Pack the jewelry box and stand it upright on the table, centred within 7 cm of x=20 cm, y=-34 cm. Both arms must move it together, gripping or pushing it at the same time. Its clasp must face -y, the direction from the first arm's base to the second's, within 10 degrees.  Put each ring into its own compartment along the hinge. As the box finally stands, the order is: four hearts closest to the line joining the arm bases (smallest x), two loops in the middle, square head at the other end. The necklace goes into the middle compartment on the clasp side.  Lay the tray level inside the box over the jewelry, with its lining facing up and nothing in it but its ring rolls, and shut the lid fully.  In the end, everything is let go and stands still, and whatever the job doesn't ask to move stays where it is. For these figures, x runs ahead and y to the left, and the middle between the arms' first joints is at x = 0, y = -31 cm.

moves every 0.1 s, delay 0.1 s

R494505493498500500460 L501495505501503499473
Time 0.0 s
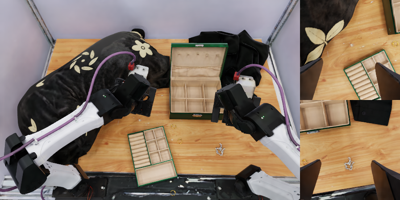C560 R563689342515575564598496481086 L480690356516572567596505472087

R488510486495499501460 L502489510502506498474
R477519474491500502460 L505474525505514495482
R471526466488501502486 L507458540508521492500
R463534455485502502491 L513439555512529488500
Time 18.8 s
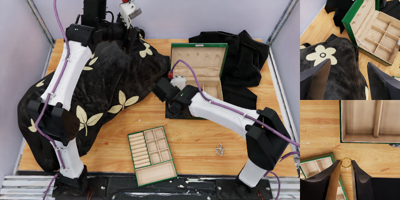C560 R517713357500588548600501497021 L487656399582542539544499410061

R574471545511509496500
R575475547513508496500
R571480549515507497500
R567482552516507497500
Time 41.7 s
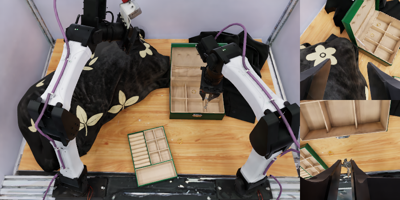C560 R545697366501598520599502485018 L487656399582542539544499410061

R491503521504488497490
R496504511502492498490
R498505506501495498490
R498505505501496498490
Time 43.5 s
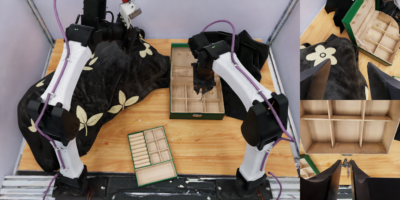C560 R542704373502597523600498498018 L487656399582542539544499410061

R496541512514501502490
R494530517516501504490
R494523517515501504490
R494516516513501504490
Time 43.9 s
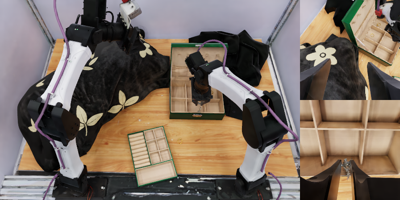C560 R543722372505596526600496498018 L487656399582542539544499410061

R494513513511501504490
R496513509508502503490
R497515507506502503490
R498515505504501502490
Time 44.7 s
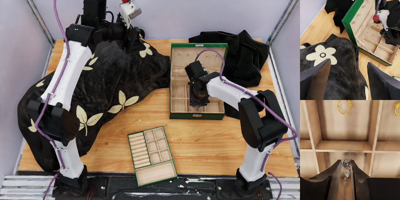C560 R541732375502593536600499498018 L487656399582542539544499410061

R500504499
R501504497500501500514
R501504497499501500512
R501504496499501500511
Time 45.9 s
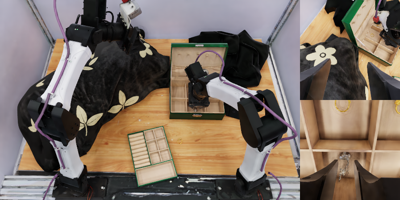C560 R542732375502594534600499497029 L487656399582542539544499410061

R497434496501500501500
R494448477497501500500
R490462462492501500500
R482478442487503500500
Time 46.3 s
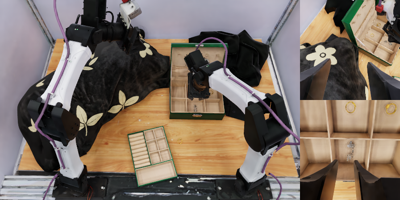C560 R539717375501594535600500497029 L487656399582542539544499410061

R475485430484504501500
R471500426484505502500
R471515424483506503500
R476530429483507502505
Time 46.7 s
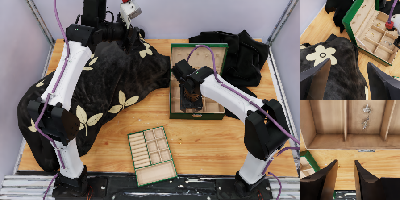C560 R530716357502597523600498497029 L487656399582542539544499410061

R478536437483508503505
R481526456488508503500
R483519471492507504500
R488510486495505504500
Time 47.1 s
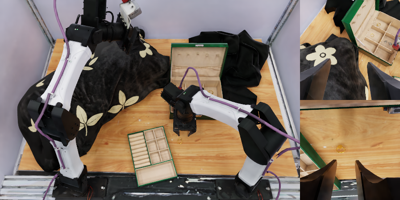C560 R524727338504600509600497494034 L487656399582542539544499410061

R493505492496504503500
R497501495497502502500
R498500495497501501500
R499500495497501501500
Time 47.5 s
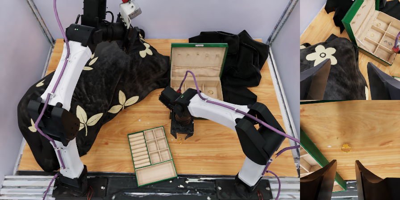C560 R522729337502600508600499490034 L487656399582542539544499410061

R500500494497500501500
R500500495497500500500
R501500496
R502500497
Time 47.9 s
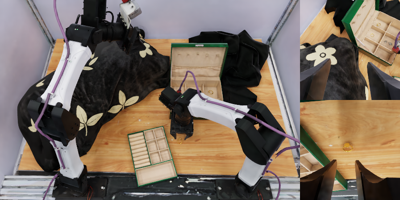C560 R522729336501600507599500490034 L487656399582542539544499410061

R502500497
R502499498
R502499499
hold
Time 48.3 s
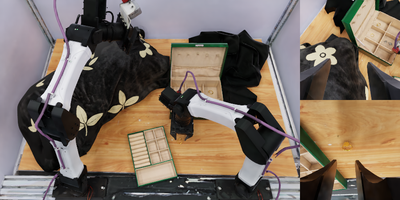C560 R522729336501600506599499490034 L487656399582542539544499410061

hold
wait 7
R499506502
R499513502
R499520503
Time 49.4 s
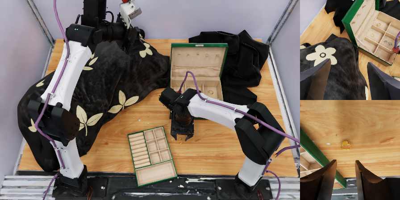C560 R522729335502600505599499490034 L487656399582542539544499410061

R499525503
R500520502
R499513502
R499506503
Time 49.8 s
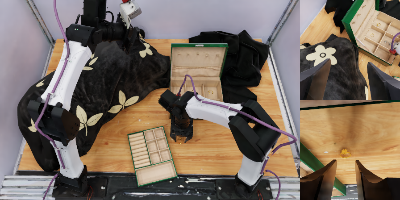C560 R522734335503600504599498490034 L487656399582542539544499410061

R499504502
R501504501
R501504500
R501507500
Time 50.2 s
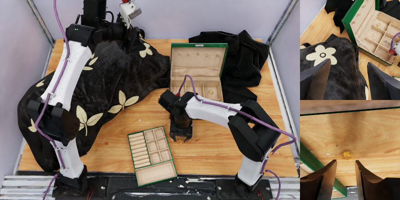C560 R522735336502600505599499490034 L487656399582542539544499410061

R501508501
R500510501
R500511501
R499509501
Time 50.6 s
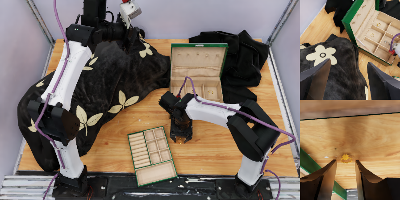C560 R522737336502600505599499490034 L487656399582542539544499410061

R499506501
R500505501
R500505501
R500505501500499501481
R499505501500499501481
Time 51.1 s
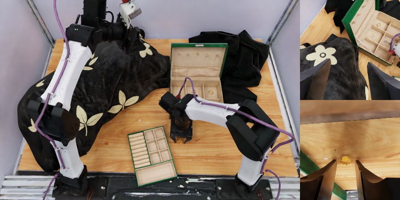C560 R522737336501600505599499490031 L487656399582542539544499410061

R501505500500499500486
R500505501
R500505501
R500505501
R500498501500500500506
R500491501
R500471500
R500451501
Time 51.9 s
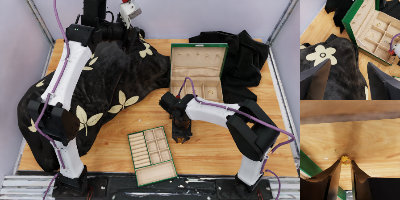C560 R522737336501600505600499491019 L487656399582542539544499410061

R500433508503499500500
R500422516507498502500
R506430526512495501500
R512443534515493499500
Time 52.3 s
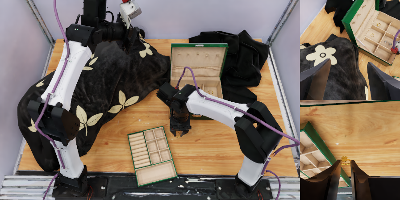C560 R519723339499600509600502491019 L487656399582542539544499410061

R516463552521491497500
R515474568527488497500
R511481583533486499500
R505484594538485501500
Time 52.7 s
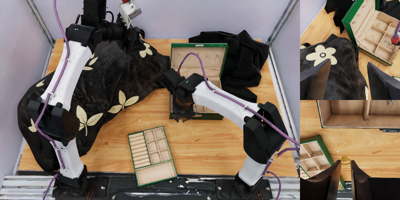C560 R522715353498597524600502499019 L487656399582542539544499410061

R501486594538485501500
R501490588536485500500
R499490571529488500500
R498489556524491500500
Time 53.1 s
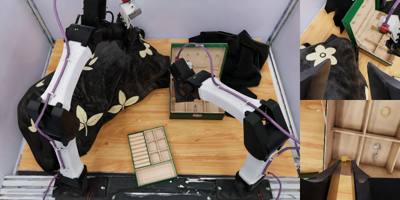C560 R524715376492586551599502513019 L487656399582542539544499410061

R497486538517494501500
R497485525513496501500
R499487517509498500500
R500490512506499500500
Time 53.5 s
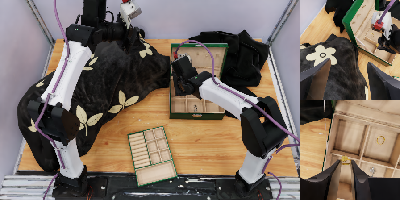C560 R523715385488579561598501519019 L487656399582542539544499410061

R501490510505500500500
R501491509505501500500
R501491508504501500500
R501492506503501501500
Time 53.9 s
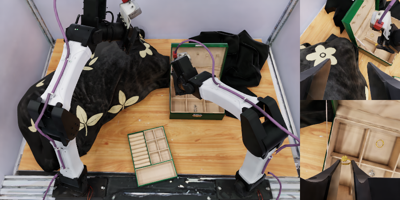C560 R523714386487577562598500520019 L487656399582542539544499410061

R501494504
R500494503
R499495502
R498495501
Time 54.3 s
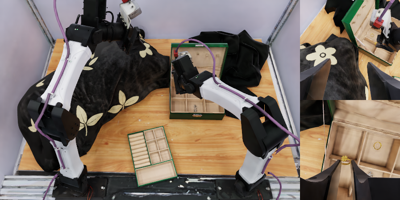C560 R524714387488576564598499519019 L487656399582542539544499410061

R498495501
R498495501
R498496501
R498496500
R499497500
R499497500
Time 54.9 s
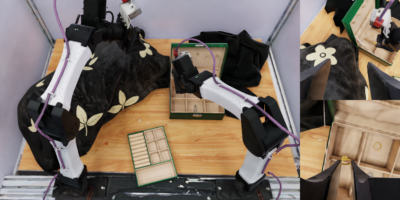C560 R523714388488576564598500519019 L487656399582542539544499410061

R499497500
R499498499
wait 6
R499505501
R499511502
R499524507
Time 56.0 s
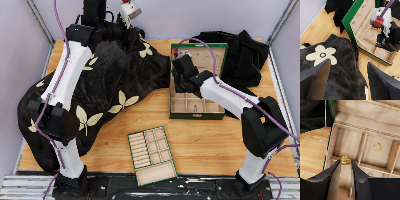C560 R523713388487575564598500519019 L487656399582542539544499410061

R498536511
R499549512
R500559513497500498500
R501555510497500498500
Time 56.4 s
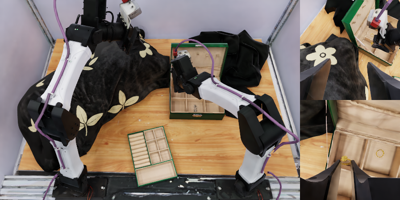C560 R522717391486573567598501519019 L487656399582542539544499410061

R501545509
R500534507
R501530506
R502527502497499498500
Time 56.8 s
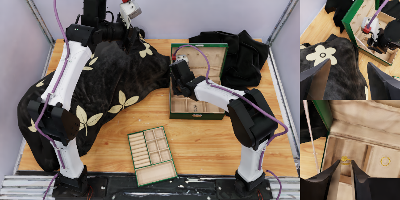C560 R521725394487573567598501518019 L487656399582542539544499410061

R503526499496499498500
R504525497496499497500
R504523497496499498500
R504523497496499498514
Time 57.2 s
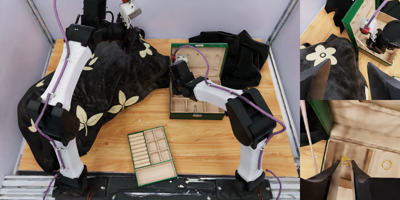C560 R521726395487573567598501518019 L487656399582542539544499410061

R504523496496499497507
R505522496496499497500
R504515496497499498500
R502505499
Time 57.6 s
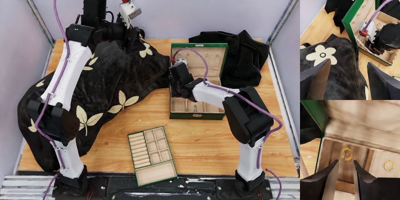C560 R522732394488575565598500519026 L487656399582542539544499410061

R500498501
R498496502
R499490501
R499484501502500501500
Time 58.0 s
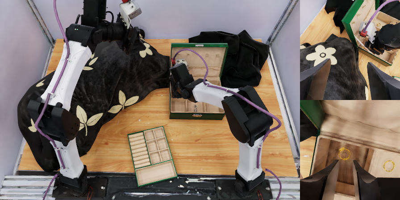C560 R522733394488575564598499519026 L487656399582542539544499410061

R499467501504501501500
R499450501507501502500
R498439503509502502500
R495433506512503503500
R487444513514504502500
R481459515514505501500
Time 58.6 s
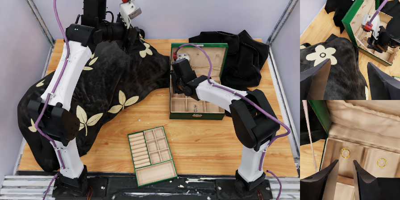C560 R522721395486571569598501518026 L487656399582542539544499410061

R478472514512504501500
R477477515512505502500
R485484514509505502500
R491488511506505502500
